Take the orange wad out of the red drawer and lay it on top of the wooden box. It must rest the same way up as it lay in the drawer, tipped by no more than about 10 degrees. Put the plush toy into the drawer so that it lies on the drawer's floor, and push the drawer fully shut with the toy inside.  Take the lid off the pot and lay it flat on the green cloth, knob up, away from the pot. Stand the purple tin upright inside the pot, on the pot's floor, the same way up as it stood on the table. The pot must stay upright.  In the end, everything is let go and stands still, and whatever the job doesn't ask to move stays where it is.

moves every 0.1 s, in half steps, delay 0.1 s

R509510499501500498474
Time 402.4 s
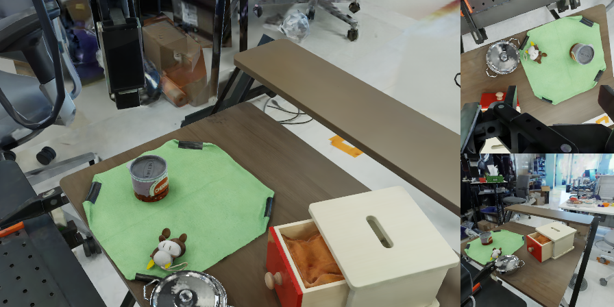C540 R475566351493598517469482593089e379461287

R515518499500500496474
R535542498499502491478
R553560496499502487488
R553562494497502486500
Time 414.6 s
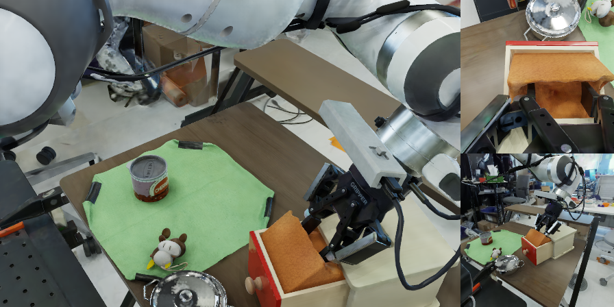C540 R527629349440579483473500596053e463535324

R508500496
R508500496
R508500496
R508500496
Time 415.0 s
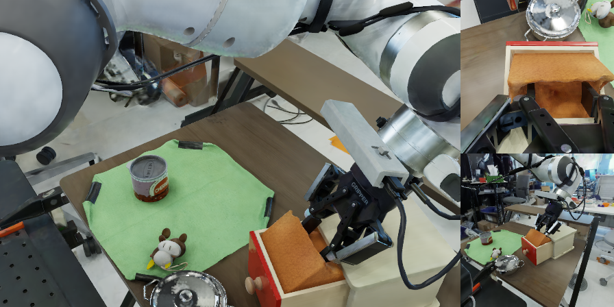C540 R527629349440578483473500596053e463538324

R508500496
R508500496
R508500496
R508500496501502498525
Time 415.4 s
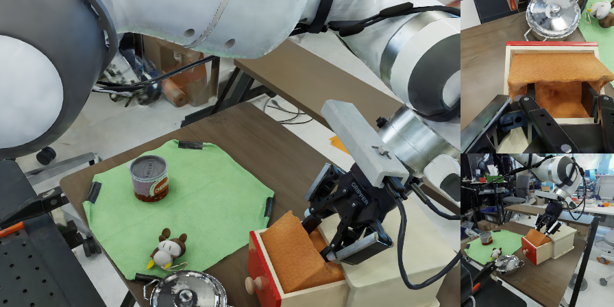C540 R527629349440578483473500596053e463538324

R508500496501502498525
R508500496501502498525
R508498496501502498518
R508492496501502498508
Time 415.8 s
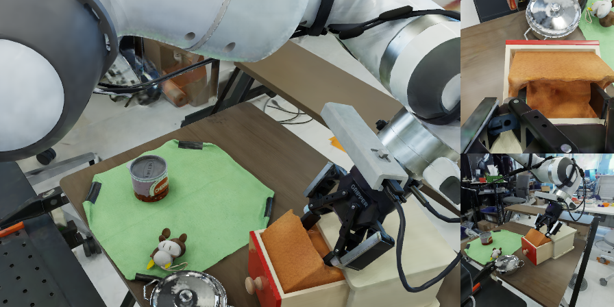C540 R527630349440578483473500596073e463539324

R507488498
R504486500e501502498
R502488501
R498492499e499502502
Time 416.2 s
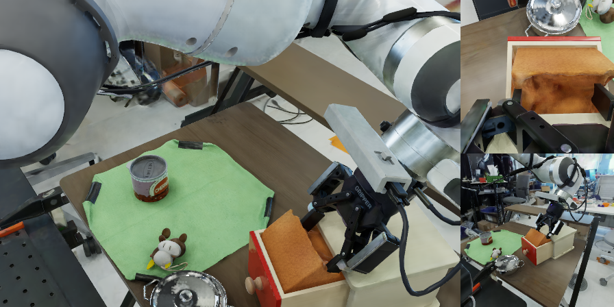C540 R528630349440579484474500597077e463539323

R496494500
R494494500
R494494500
R489496496499498497500e494442504
R485496494500498496500
R476496489502498490500
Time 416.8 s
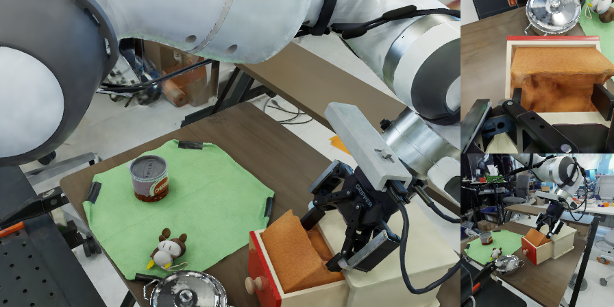C540 R529630349441579484474500597077e463538323

R469494486502498488500
R470492484502498490500
R470492484504498482500
R475494486508498473500
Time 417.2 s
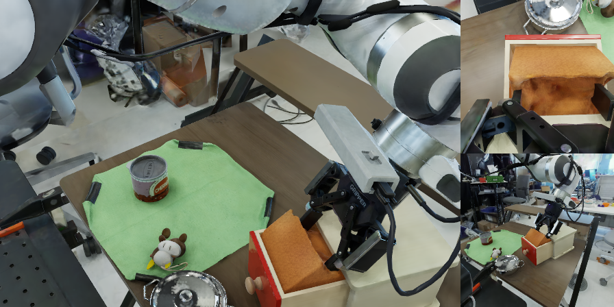C540 R528631349446583486475500597077e461526324

R477496487509498465500
R473494486510496461500
R471490485510496461500
R470490482509496459500
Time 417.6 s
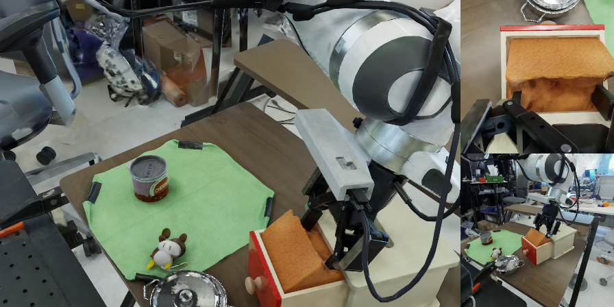C540 R529632350461591491476499597077e457511323

R471492481509494459500
R473492481509494459500
R476492485509494459500
R480492486510494457500
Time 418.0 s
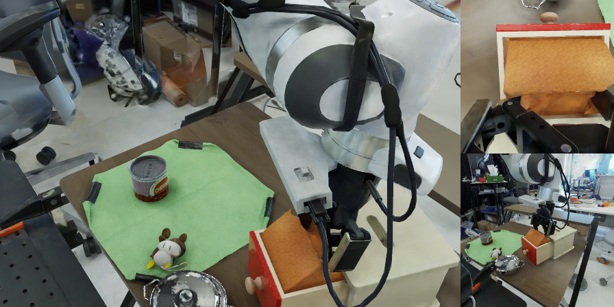C540 R529632350481598496476499597077e450497322

R487492489507496464500
R492492493506496472500
R498490495503496480500
R500492496503496486500
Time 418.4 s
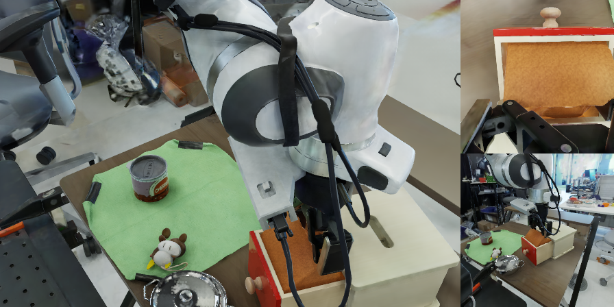C540 R528632350497600500475499597077e445491321

R500492494501496492500
R500492494500496494500
R500492494500496496500
R500494494
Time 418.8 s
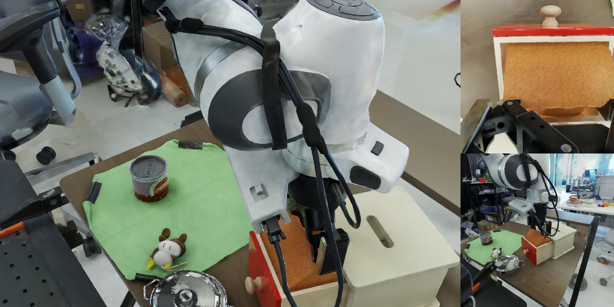C540 R528632350500600501475499597077e444490321

R500494494
R500496494
R500496496
R499498497
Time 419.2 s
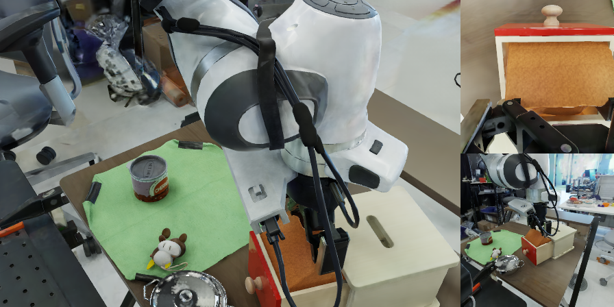C540 R528632350502600501474500597077e444489321

hold
hold
hold
hold
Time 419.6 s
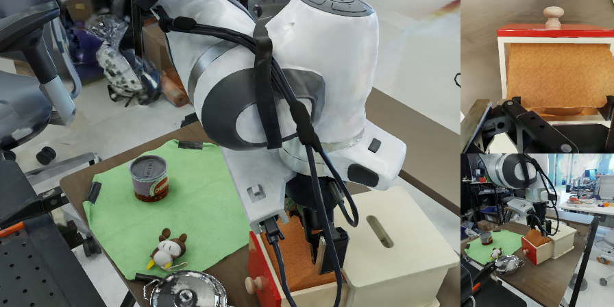C540 R528631349502600501473500596077e443489321

hold
R502500501500500500460
R502500501500500500460
R502502501500500500460
R502500501500500500460
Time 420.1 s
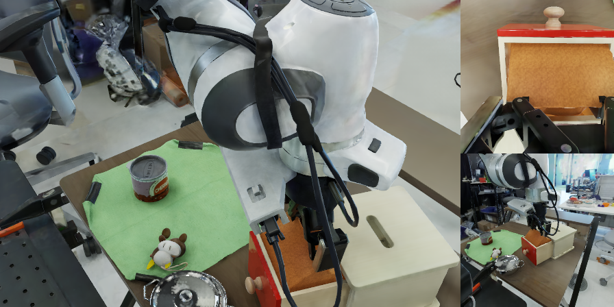C540 R528631349502600501473500596059e443489321

R500504500500500500460
R501504498500500500460
R500504500500500500460
R500504500500500500460
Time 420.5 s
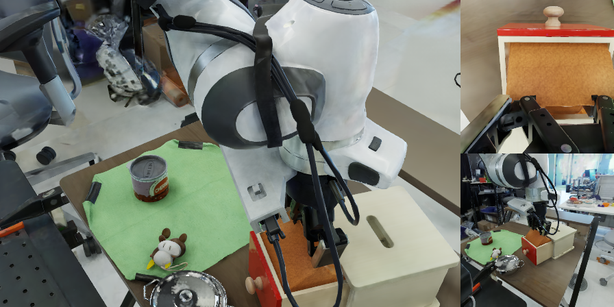C540 R528631349502600501473500596052e443489321

R500504500
R501504498
R501504498
R501504498
R508504501497500507490
R516502504496500516490
R518500504492502527490
R520500503490502537490
R520500503489502541490
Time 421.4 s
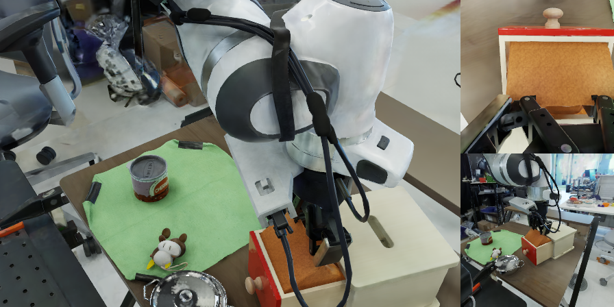C540 R528630349496600499473500596052e445490321

R519502505488502543490
R519502507488500543490
R517504506490500545490
R512502507490500545490
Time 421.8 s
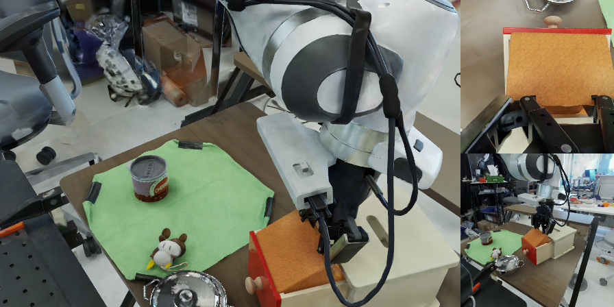C540 R528630349476597493473501596052e450498323

R511500506490500545490
R499488502493500536490
R489476500497500526490
R482456497500502511490
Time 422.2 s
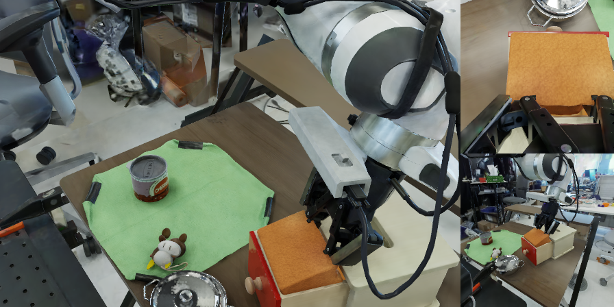C540 R528630348459590487473502596052e456509324

R478436496504502500490
R475426497507500486490
R472420496510500474490
R470414500513500464490
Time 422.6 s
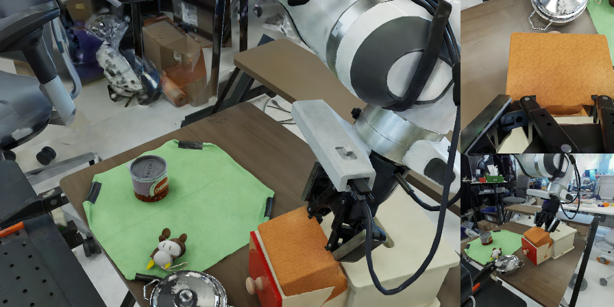C540 R528627347461591488474501596052e454506323

R467408503514500456490
R466404504516500452490
R467402503515500448490
R470412500515500448490
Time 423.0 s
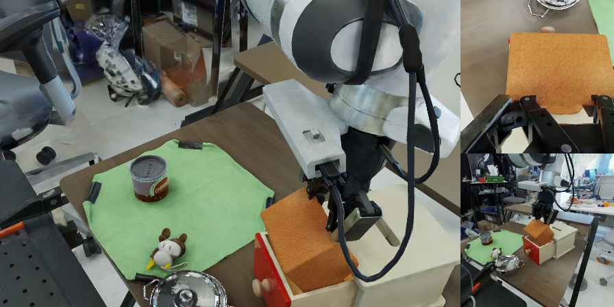C540 R529617348482598495473500596052e445490320

R474424497516502446490
R484436498516504446490
R492444499516504446490
R505456504515504448490
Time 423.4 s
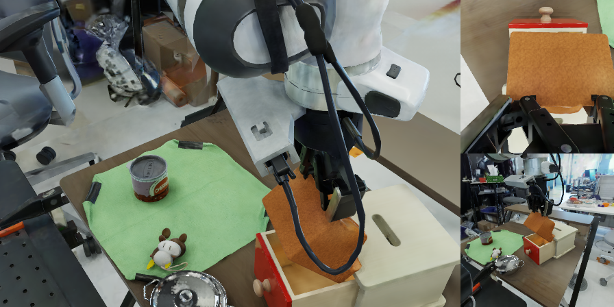C540 R530609349510599503471500596052e433477316

R518466509515504448490
R541480515515506448490
R559490520517506449490
R572500525517506449490
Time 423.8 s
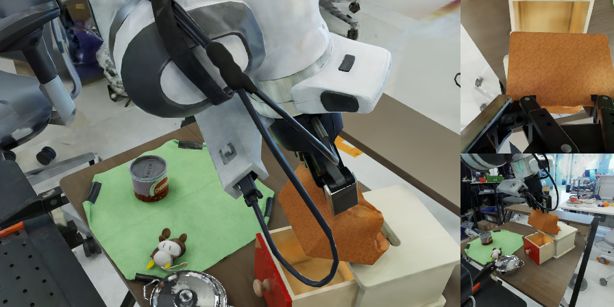C540 R534605350537592510471501596052e429475315

R580510526516504451490
R564516522511504464490
R561518521511504470490
R561514521510504474490
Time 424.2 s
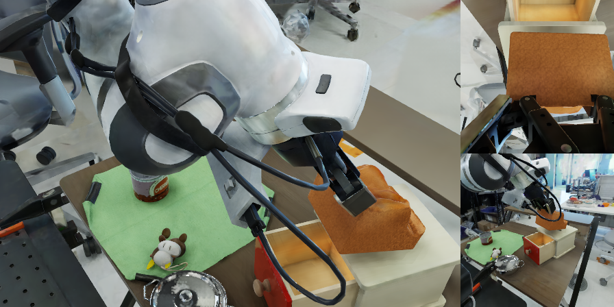C540 R542606352557580516472501596052e435480320

R557504519510504478490
R549512516507504486490
R540516513505506491490
R534518511504506495490
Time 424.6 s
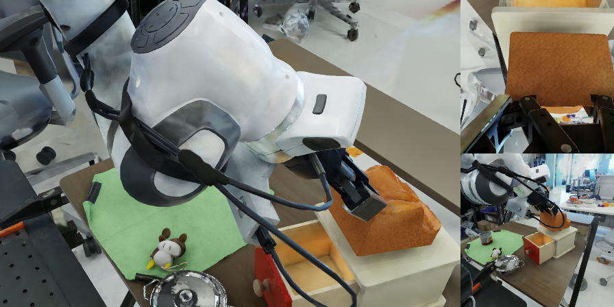C540 R547608354565574518471502596052e439486323

R531516509506506496490
R527514508506506496490
R525514507505506498490
R521516506505506498490
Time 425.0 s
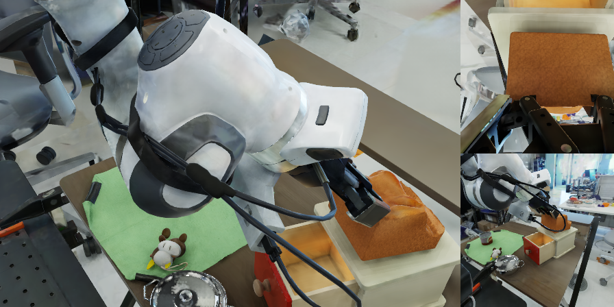C540 R549611354566573519471502596052e442489325

R521514506505506498490
R521508506505506498490
R519504505504506500490
R518502504504506500490
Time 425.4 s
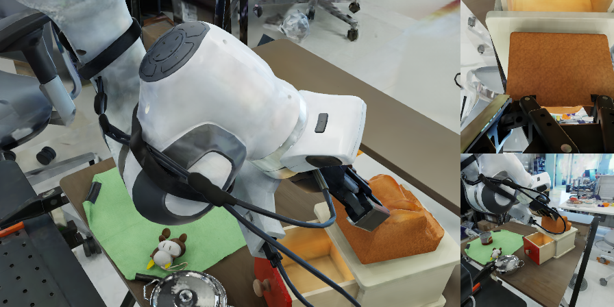C540 R549613355566572519471502596052e443491326

R518502504504506500490
R516502504504506500522
R516502502504506501522
R511502500502504501522
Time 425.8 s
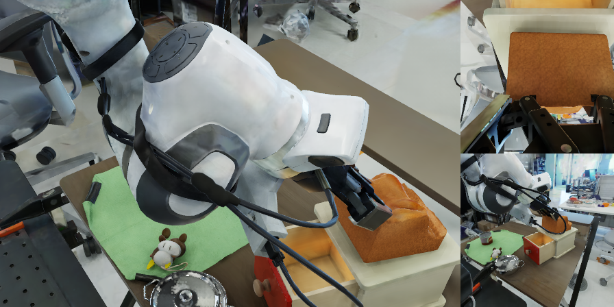C540 R550613355567572519472501596055e443491326

R506502500502502501514
hold
hold
hold
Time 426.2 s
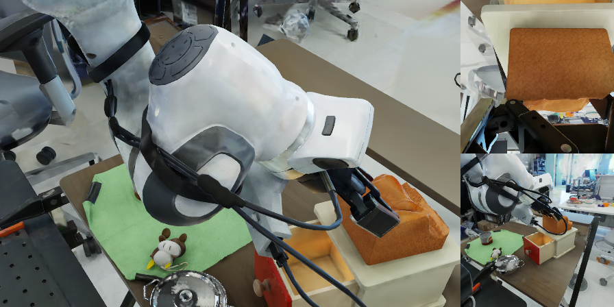C540 R552613355567572519473500596073e444492326

hold
R497500501
hold
hold
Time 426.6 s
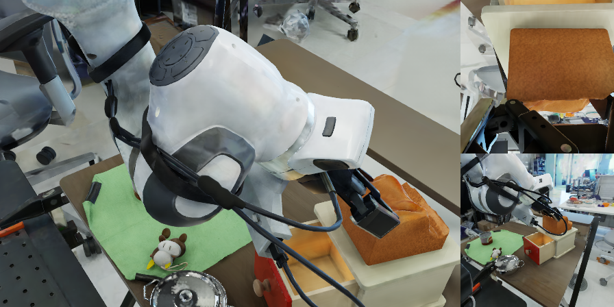C540 R552614355567572519474500596073e444493326

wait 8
R498496499
R497496501
hold
hold
hold
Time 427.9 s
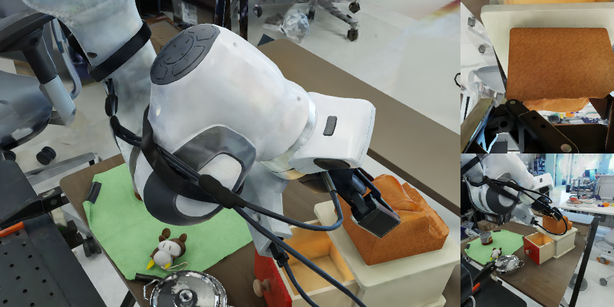C540 R552613355567572519473500596073e444492326

hold
R496502499
R496502499
R496502499
R496502499
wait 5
R493488497
R482480496
R461460490
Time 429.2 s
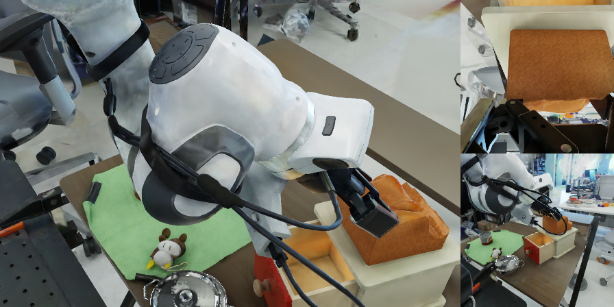C540 R551613355567572519473500596073e444491325

R443442487
R425444489495494502493
R416452490492490505493
R408484495487482512495
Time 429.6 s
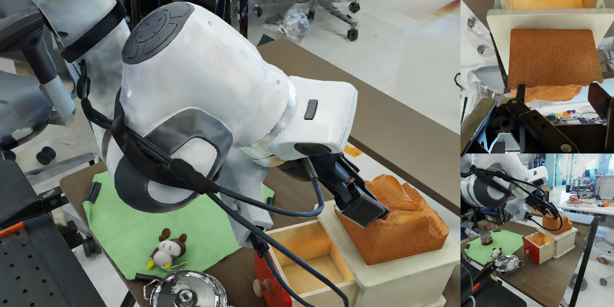C540 R544607354566573520471500596068e439486323

R404512500482474519500
R404532505479470522500
R409540509478468524500
R438528507485476518500
